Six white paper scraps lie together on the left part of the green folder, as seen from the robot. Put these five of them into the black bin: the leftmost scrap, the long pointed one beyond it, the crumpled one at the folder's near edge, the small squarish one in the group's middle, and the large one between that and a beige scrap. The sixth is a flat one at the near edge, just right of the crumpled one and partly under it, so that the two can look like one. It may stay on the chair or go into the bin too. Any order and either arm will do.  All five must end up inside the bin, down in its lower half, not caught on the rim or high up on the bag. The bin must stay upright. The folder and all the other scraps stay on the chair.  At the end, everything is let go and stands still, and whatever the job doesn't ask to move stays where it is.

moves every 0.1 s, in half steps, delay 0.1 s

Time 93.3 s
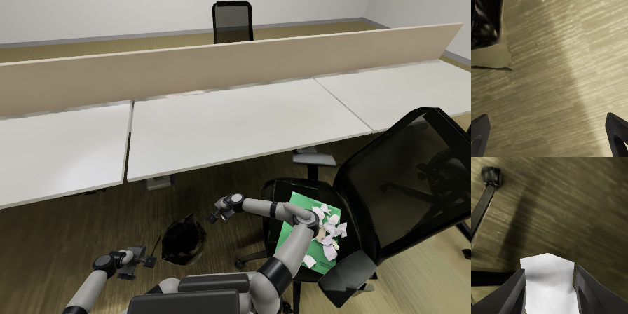C547 R486753381492600505430491571037e563673333 L392755320501600500489500401089e403660242

R423534501506496506490
R425538497504496506490
R425538495504496508490
R424538495506498508490
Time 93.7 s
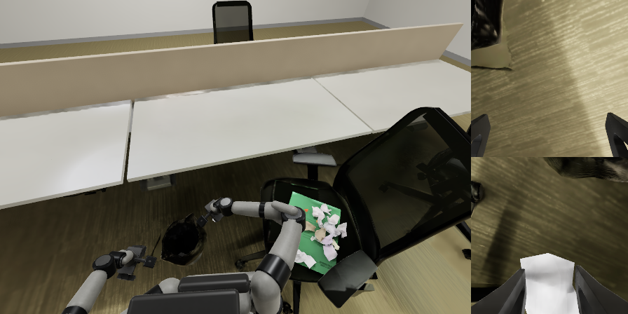C547 R472759381489599508430486570037e554680340 L392755320501600500489500401089e403660242

R425538495506498506490
R424540493504496506490
R424538493506496508490
R427538491506498508490
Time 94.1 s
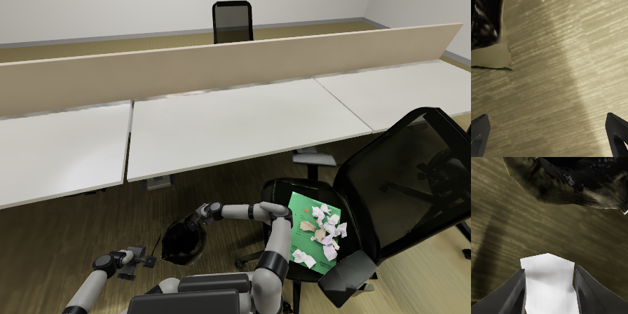C547 R458768381484598511429481568037e544688345 L392755320501600500489500401089e403660242

R428540488504498508490
R426540489506496508490
R428540488506496508490
R428542488506498508490
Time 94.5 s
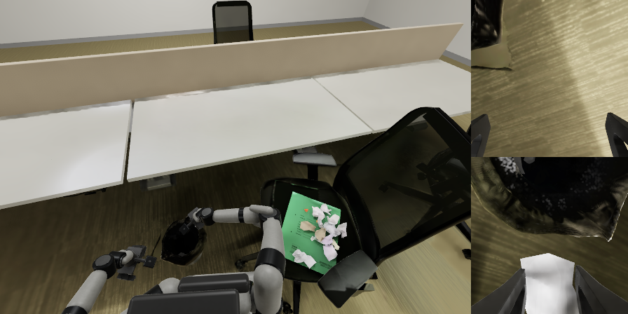C547 R447775379481597512429478567037e535695347 L392755320501600500489500401089e403660242

R428540488506498508490
R429542486506498508490
R435538486506498508490
R443532487504498508490
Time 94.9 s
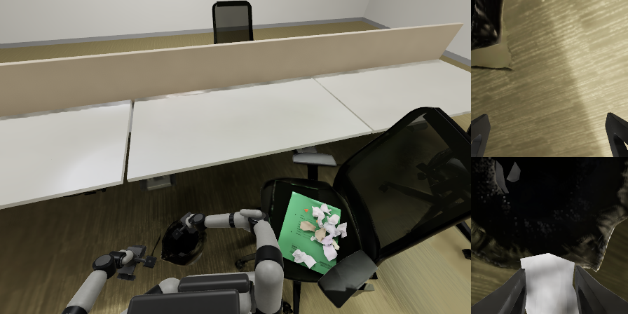C547 R435784378478596515429474565037e526703347 L392755320501600500489500401089e403660242

R453526490504498506490
R466512495504498506490
R471510492502498505490
R472510496502498505490
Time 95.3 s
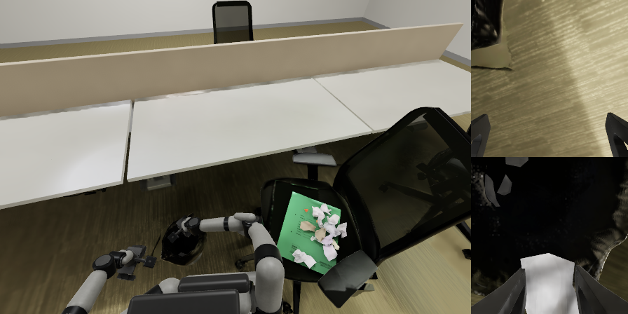C547 R429789377476596516430471565037e520709346 L392755320501600500489500401089e403660242

R472512495502498505490
R473510493504498506490
R475508493504498506490
R477508492
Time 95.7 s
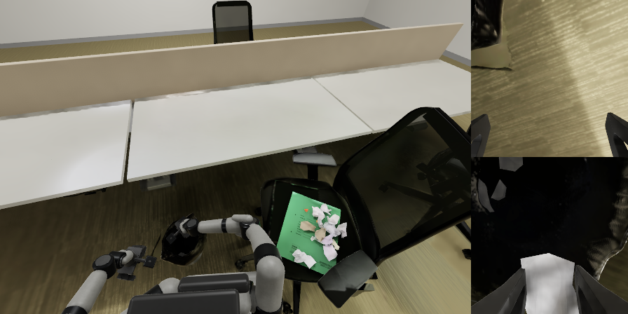C547 R426792377475595517430470564037e517710345 L392755320501600500489500401089e403660242

R479506495
R477506494
R480502495
R485498495502498505539
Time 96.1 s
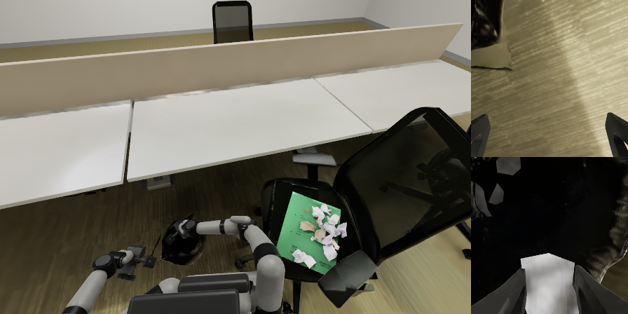C547 R424794376475595517430470565037e515712344 L392755320501600500489500401089e403660242

R486496497503498503539
R490496499503498503534
R489496496501498503514
R491496497
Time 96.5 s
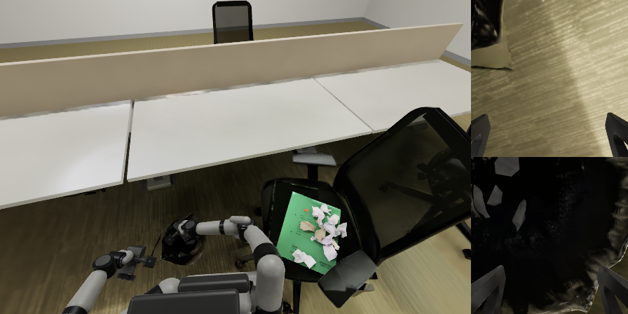C547 R424794376474595518430469564074e515712344 L392755320501600500489500401089e403660242

R491498497
R494498498
R494498498
hold
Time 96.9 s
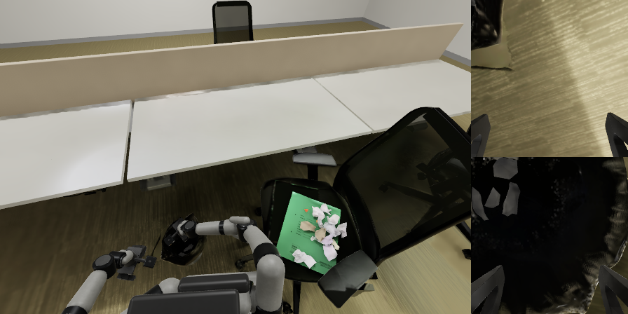C547 R423794376473595518430468564074e515712344 L392755320501600500489500401089e403660242

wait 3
R521478501
R539460503499500497500
R567442508498500493500
R589436518497504490500
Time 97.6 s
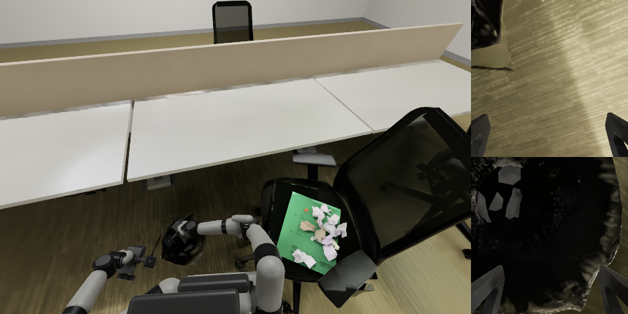C547 R425788373471594516428467561074e520709345 L392755320501600500489500401089e403660242

R599432520494520494500
R598432517491534495500
R598438511489538496500
R597440506488538498500
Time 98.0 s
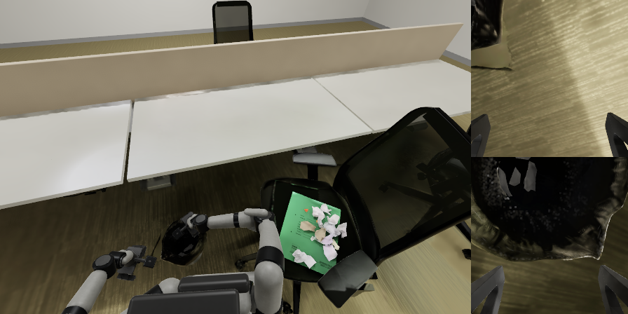C547 R443773375476596515439473575074e536699347 L392755320501600500489500401089e403660242

R600442505488540498500
R601442503489540496500
R599442501489538496500
R600444499488538498500
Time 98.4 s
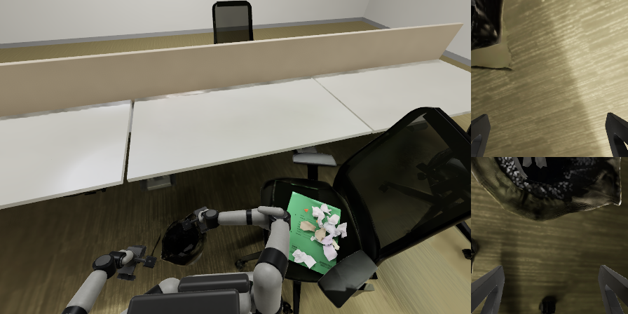C547 R459762375479597514458478588074e548694345 L392755320501600500489500401089e403660242

R601446497488538498500
R603450496489538496500
R592456492491534497500
R580462490492530497500
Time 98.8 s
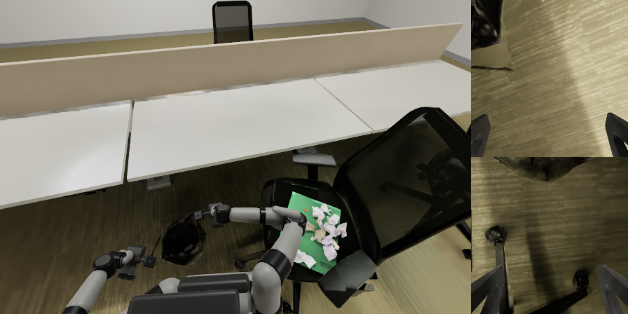C547 R477751375482598513482484597074e560689340 L392755320501600500489500401089e403660242

R567468489492526499500
R567470489494526500500
R573472485492528499500
R569474484492526499500e539470467
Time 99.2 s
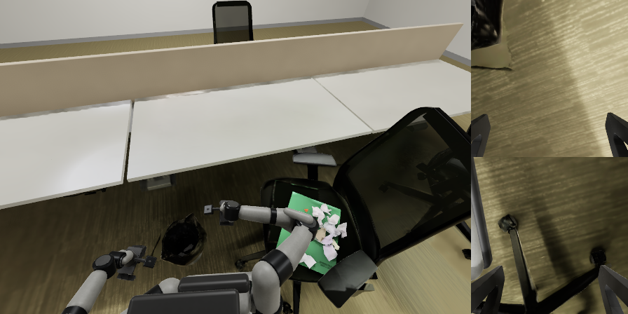C547 R491743373484598512502488599074e569685334 L392755320501600500489500401089e403660242

R568474486492528499500e538468464
R572468487496528499500
R571464491499526497500
R569478477492526497500
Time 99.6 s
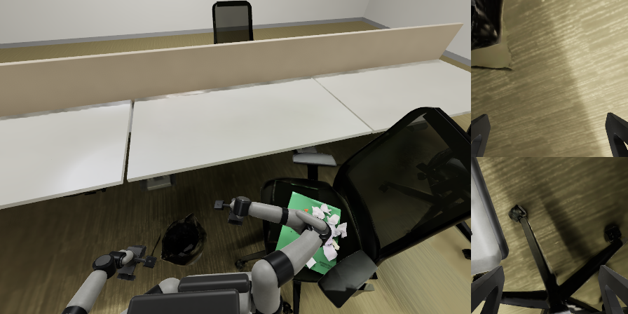C547 R502736371485598512518490598074e576682328 L392755320501600500489500401089e403660242

R572480476492528499500
R571474484496526499500
R573478479496526499500
R571478472494528500500
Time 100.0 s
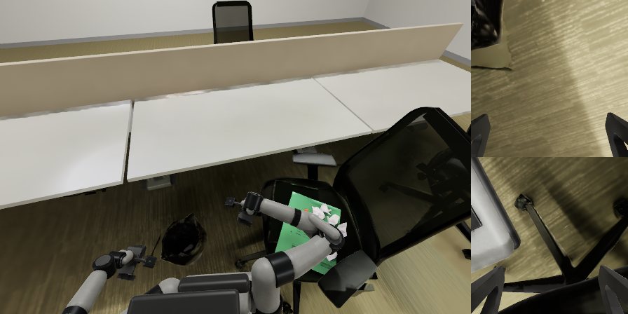C547 R516731367486598511536494593074e583676318 L392755320501600500489500401089e403660242

R571480474494528498500e520434424
R571482472496526501500e513420409
R572468476499528502500
R569462479502528501500
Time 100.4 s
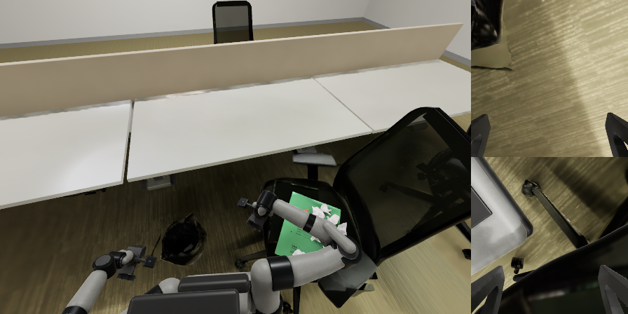C547 R528729362488599509551498586074e587668306 L392755320501600500489500401089e403660242

R560476468499526504500
R565478465499526504500e494452403
R564480461497526503500e488460407
R559472463501526504500
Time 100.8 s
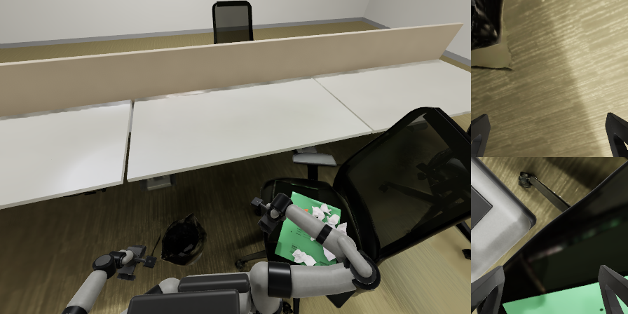C547 R540726355487599509565501576074e587659288 L392755320501600500489500401089e403660242

R561470466502526505500
R557484456496526505500
R552488453496526505500
R551488450498526506500
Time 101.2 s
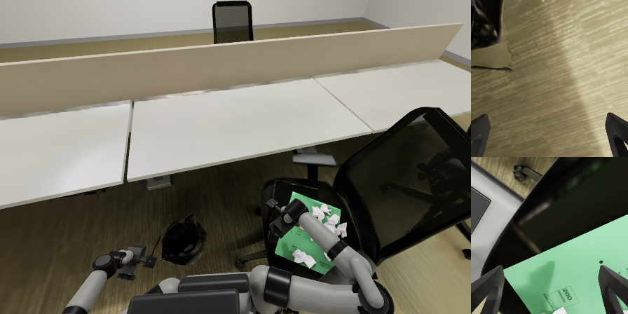C547 R552721349487598512578502563074e584654272 L392755320501600500489500401089e403660242

R549488449498526506500
R548490447498526506500
R545494444497526508500e478516424
R541496444498524506500e477520431
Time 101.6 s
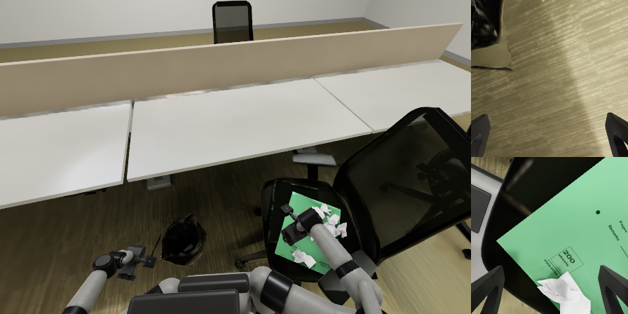C547 R563721337485598512588508546074e579653257 L392755320501600500489500401089e403660242

R537490456501526504500
R530490462501526504500
R520498460495524507500
R516500472497516503500
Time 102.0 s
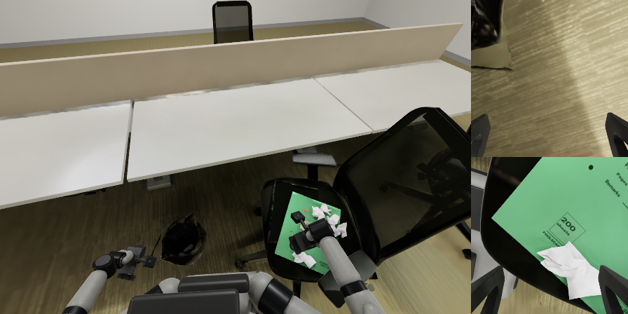C547 R568720331484598514593510534074e576655248 L392755320501600500489500401089e403660242

R508508484499508502500
R503514492
R501516496
R499514497
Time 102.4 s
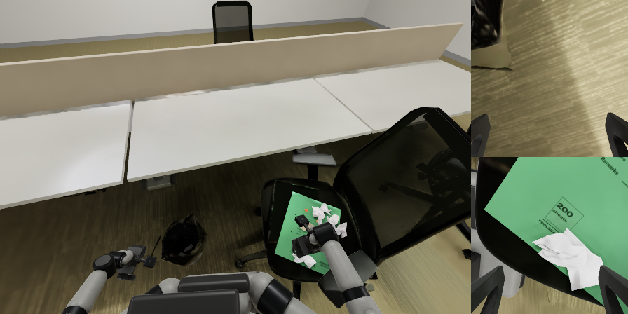C547 R570722328484598514595511529074e575656246 L392755320501600500489500401089e403660242

R499514496
R499514497
R501514498
R499510496e505510498
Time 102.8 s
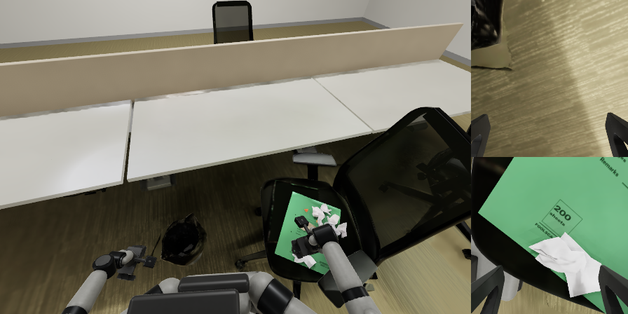C547 R570725328485598514595511529074e575656246 L392755320501600500489500401089e403660242

R499504497e505510498
R501496503
R504494501
R503496499
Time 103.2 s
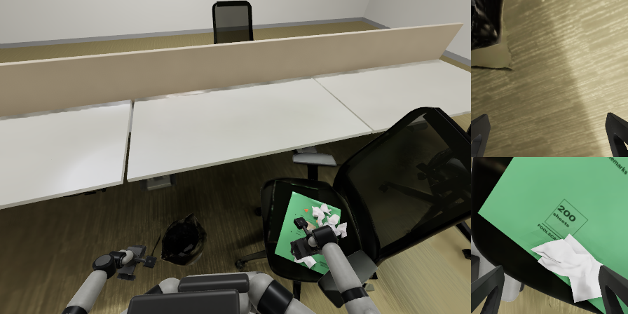C547 R569727328483598514595512529074e575657246 L392755320501600500489500401089e403660242

R503496499
hold
hold
hold
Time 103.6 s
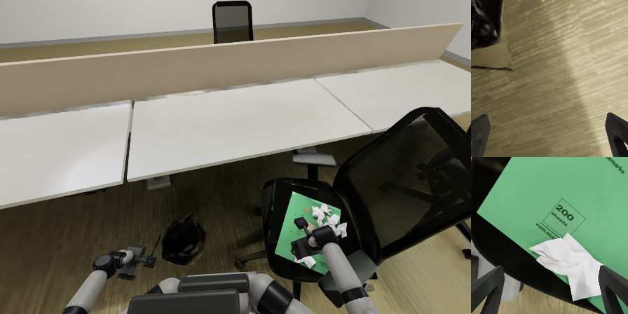C547 R570726328484598514595512528074e575657246 L392755320501600500489500401089e403660242

hold
R502520501
R504542499
R504552499
R503548499
R502538501
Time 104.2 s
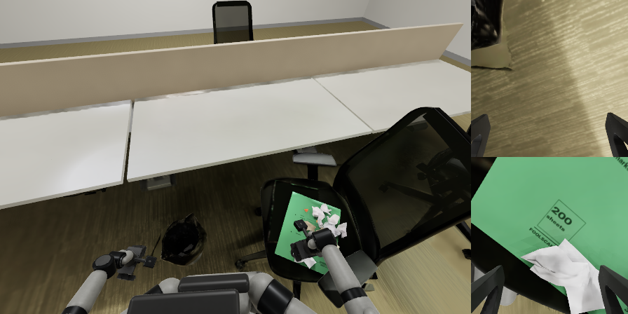C547 R570733328484598514595512528074e575658246 L392755320501600500489500401089e403660242

R498530499
R499518502e509514503
R500512500e508518501
R500500506503498499460
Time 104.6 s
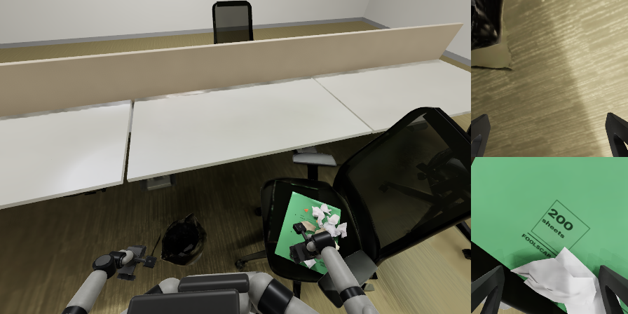C547 R570738327483598514595513528074e576658247 L392755320501600500489500401089e403660242

R499498504501498498460
R500500500500498500460
R500502500500500500460
R497502501500500500460
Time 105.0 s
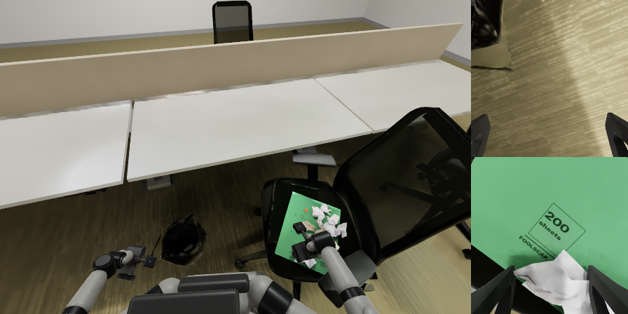C547 R571738328484598514595511529056e577660247 L392755320501600500489500401089e403660242

R496502501499500502460
R498476499
R500450500
R497430503
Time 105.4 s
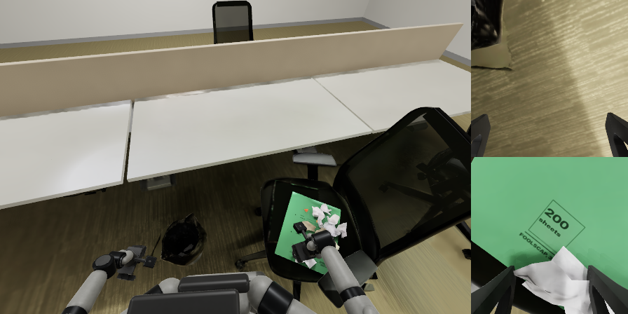C547 R572733328485598514595511528056e577659247 L392755320501600500489500401089e403660242

R494430498
R492458497
R494488498
R495502496
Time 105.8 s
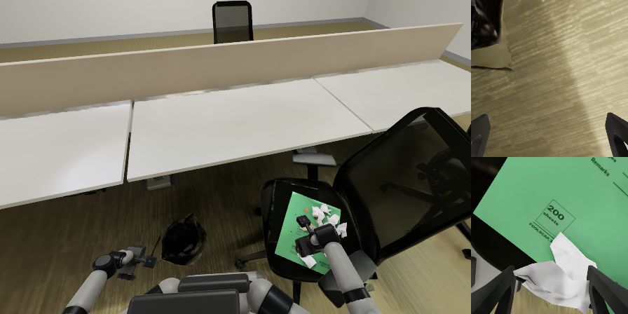C547 R572724329485598515595510528056e576659246 L392755320501600500489500401089e403660242

R495502496
R495502496
R495502496
R497502497
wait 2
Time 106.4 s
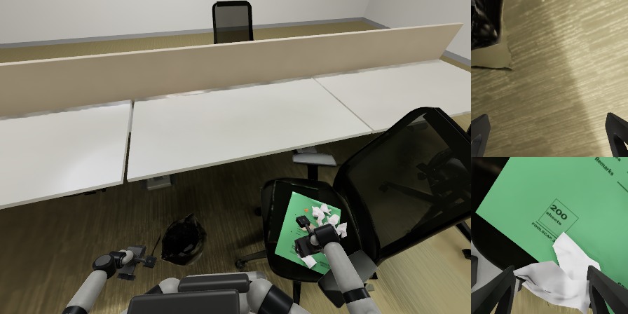C547 R571724328484598515595511528056e576659246 L392755320501600500489500401089e403660242

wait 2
R476500515503484497490
R451500532505470493490
R433502540504466495490
R436502545504470495490
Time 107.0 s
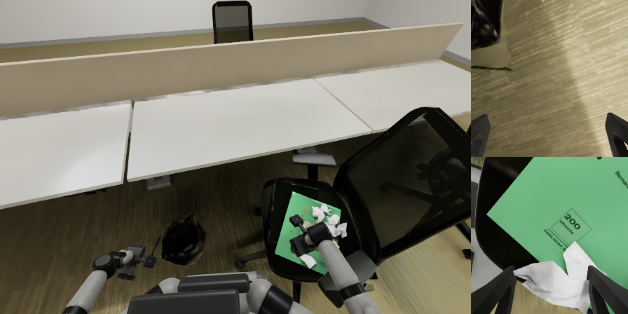C547 R565725331485598513592509539056e578659249 L392755320501600500489500401089e403660242

R441502543505474493490
R437506542504474495490
R434508538504472495490
R436508537504474495490
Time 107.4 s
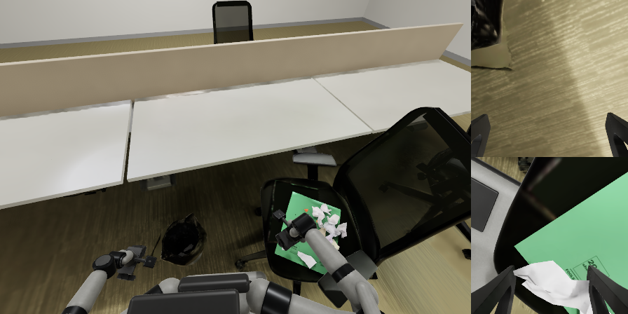C547 R551726339486598511582505557056e582657263 L392755320501600500489500401089e403660242

R433512534506474496490
R431514535506474496490
R432514531503474497490
R432516531503474497490e488490576
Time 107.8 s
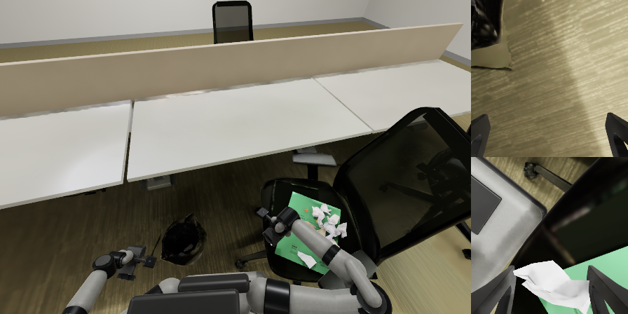C547 R540728344488599511572501569056e584656275 L392755320501600500489500401089e403660242

R431518533503474497490e480486576
R434508536506474494490
R431504541510472497490
R432518531505474498490
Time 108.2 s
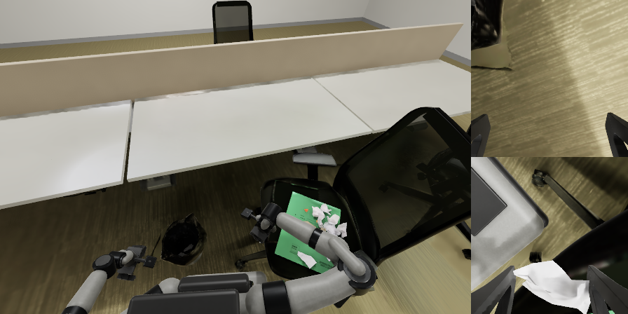C547 R527732348488599509558500581056e581655291 L392755320501600500489500401089e403660242

R434520530505476498490
R433522528504476499490
R431522529506474500490e464500566
R434522530506476500490e462500561
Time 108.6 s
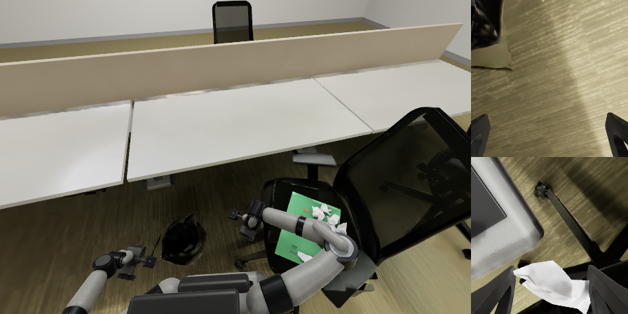C547 R514736353489599509543497590056e576655305 L392755320501600500489500401089e403660242

R435524524506474500490
R428524526506474502490
R429526522504476501490
R430528520504474501490
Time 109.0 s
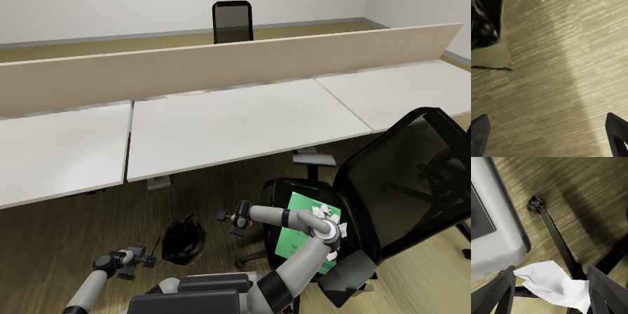C547 R501742358489599511525492597056e568658319 L392755320501600500489500401089e403660242

R428528519505474504490
R428528517503476503490
R429530516504476501490
R426530519506474502490
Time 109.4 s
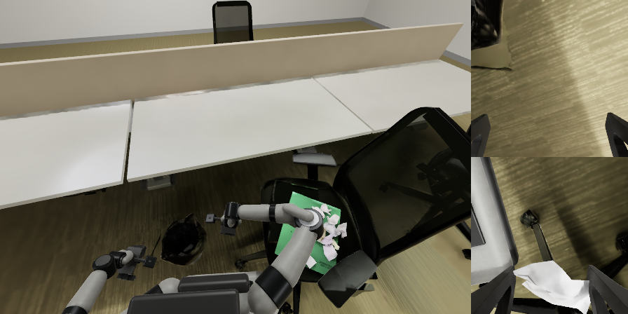C547 R490747361487599512510490599056e561661328 L392755320501600500489500401089e403660242

R429530516503474503490
R432532514503474503490
R432536512506474502490
R433536509504476501490
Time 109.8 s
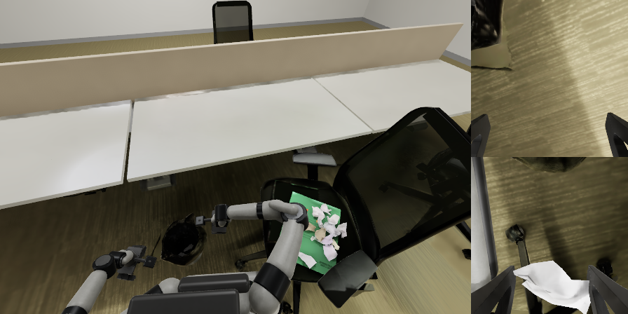C547 R477753365485598513492485599056e552666336 L392755320501600500489500401089e403660242

R432536508504476501490
R430536512506474502490
R433538509503474503490
R434538507503474503490
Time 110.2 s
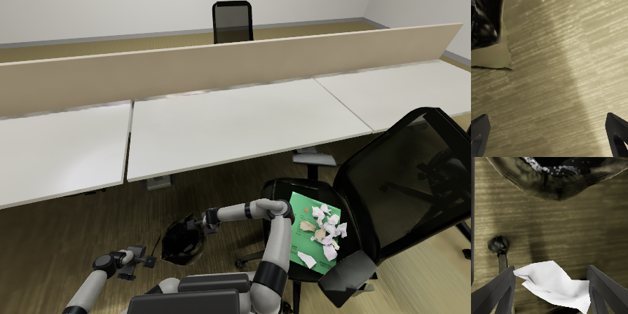C547 R465760368482597514475481595056e541670341 L392755320501600500489500401089e403660242

R433540511506476502490
R434538507506476502490
R433538504506474502490
R435542505506474500490
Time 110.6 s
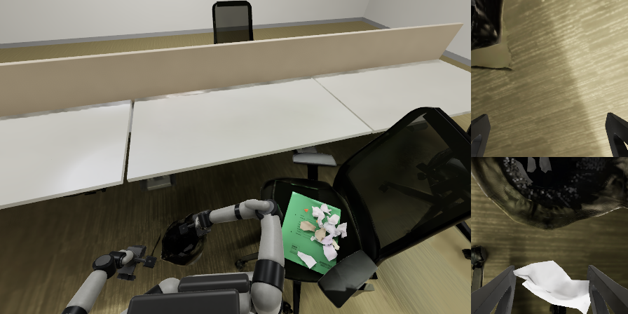C547 R451769371479597516457476587056e530676344 L392755320501600500489500401089e403660242

R437542506504476501490
R434542502504474501490
R435544505506474502490
R438544502506476502490
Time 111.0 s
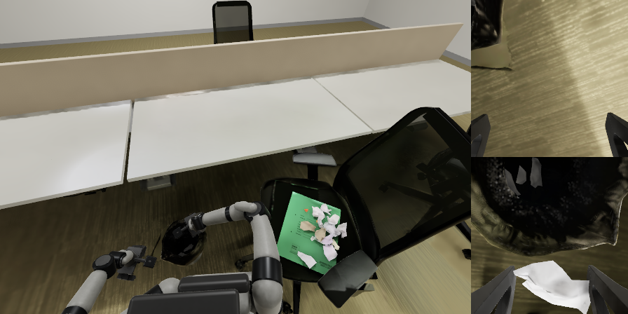C547 R440778374477596517443473577056e520682345 L392755320501600500489500401089e403660242

R439544498506476502490
R445542500506476502490
R452538498504480501490
R461530497502484501490
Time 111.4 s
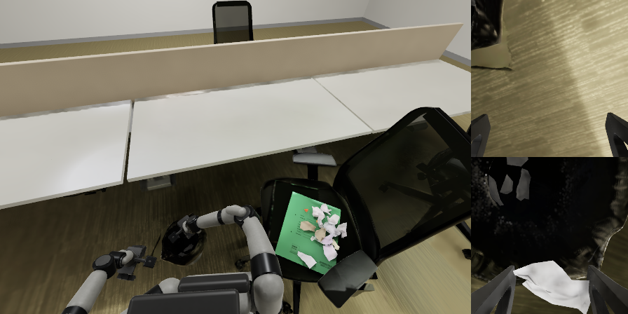C547 R431785375475595518433470567056e512688345 L392755320501600500489500401089e403660242

R474516495502490501490
R479514495
R479516499
R481516500499500504490
